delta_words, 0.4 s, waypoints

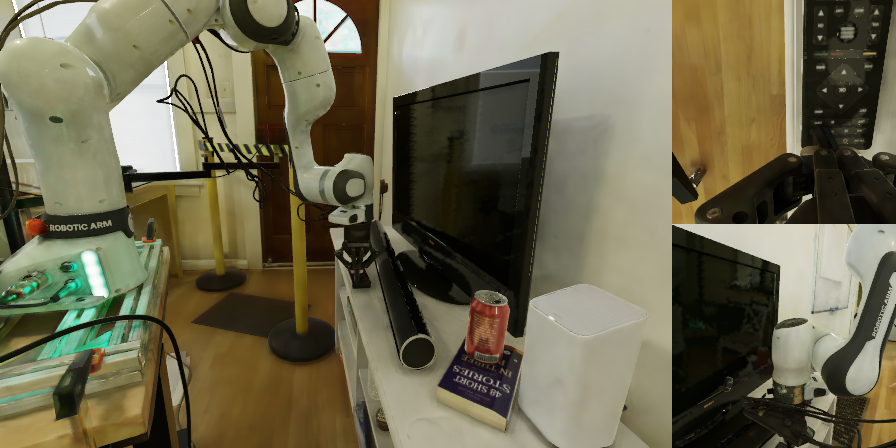R 59 398 859, 0 100 -5, 100 0 9, 0. Camera 433, 0 27 96, 100 0 0

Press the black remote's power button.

R left 3 up 32 tipaway 0 open 1
